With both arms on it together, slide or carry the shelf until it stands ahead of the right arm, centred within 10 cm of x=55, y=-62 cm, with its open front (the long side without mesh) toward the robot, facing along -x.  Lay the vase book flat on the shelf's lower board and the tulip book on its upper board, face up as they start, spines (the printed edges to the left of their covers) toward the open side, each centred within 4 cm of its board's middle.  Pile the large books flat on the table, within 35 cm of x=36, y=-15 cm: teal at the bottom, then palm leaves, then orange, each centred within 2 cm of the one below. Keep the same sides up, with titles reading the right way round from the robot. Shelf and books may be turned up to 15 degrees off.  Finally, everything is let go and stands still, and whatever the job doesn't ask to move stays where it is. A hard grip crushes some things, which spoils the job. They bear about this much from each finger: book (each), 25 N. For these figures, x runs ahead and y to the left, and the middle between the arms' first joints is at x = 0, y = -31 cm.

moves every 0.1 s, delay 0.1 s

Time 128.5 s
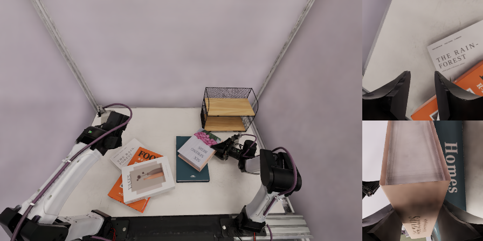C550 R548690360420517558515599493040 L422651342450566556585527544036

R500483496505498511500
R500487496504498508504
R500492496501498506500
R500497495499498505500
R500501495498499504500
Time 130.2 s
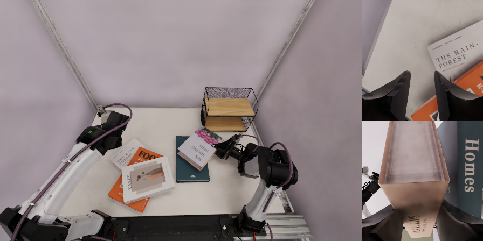C550 R548686359418506557505600496039 L422651342450566556585527544036

R515457496500504499500
R518447498501506499500
R519448501500507499500
R520454506497509499500
R522456511496511499500
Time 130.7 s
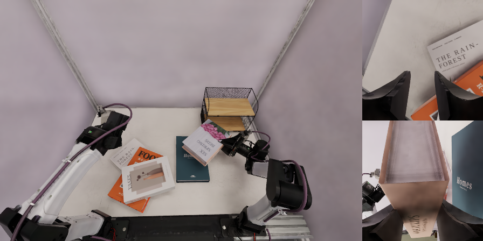C550 R555668359423505563505600498039 L422651342450566556585527544036

R524453514497513499500
R526451515498515498500
R528450518498518498500
R530450519498520498500
R532450519498521499500
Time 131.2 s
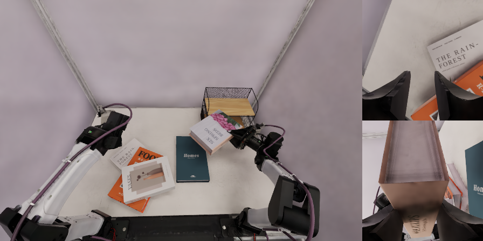C550 R564651363433507574505600496039 L422651342450566556585527544036

R534450519498523499500
R535452520498524500500
R536453520499525500500
R537458522500525500500
R539462524501526501500
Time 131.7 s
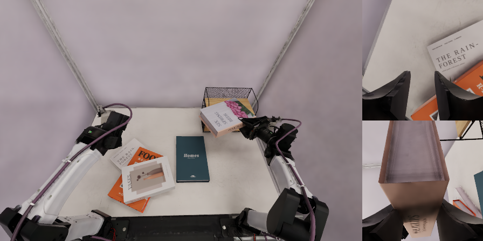C550 R575637371453508588505600493039 L422651342450566556585527544036

R539472528502526501500
R540481532502525501500
R537497535503523501500
R533508537503520501500
R524514533505516499500
